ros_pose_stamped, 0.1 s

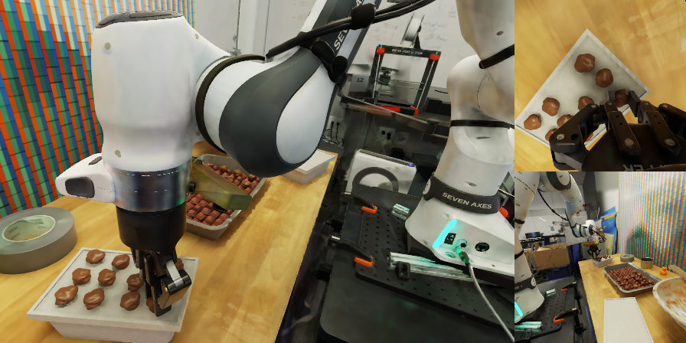R 402 460 76, 0 0 -100, -92 40 0, 22. Camera 194 665 417, 34 -83 -44, -90 -42 11
pose: {position: {x: 0.4017, y: 0.4598, z: 0.0761}, orientation: {x: -0.550, y: 0.835, z: 0.001, w: 0.001}}
gripper: {position: 0.0224}

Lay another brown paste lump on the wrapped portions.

pose: {position: {x: 0.3980, y: 0.4559, z: 0.0945}, orientation: {x: -0.550, y: 0.835, z: 0.001, w: 0.000}}
gripper: {position: 0.0223}
